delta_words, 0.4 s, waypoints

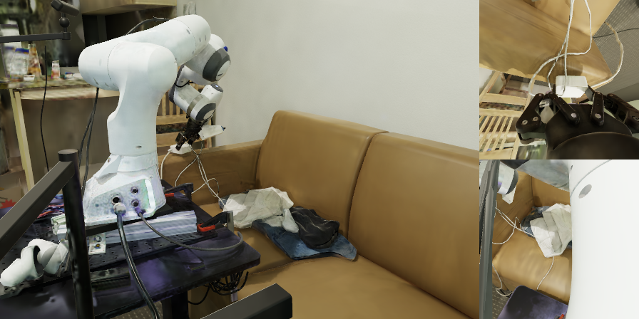R -254 470 1692, -47 83 32, -57 -1 -82, 72. Camera 752, 0 30 95, 100 0 0

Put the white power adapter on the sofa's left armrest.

R down 15 away 1 tipaway 0 close 41
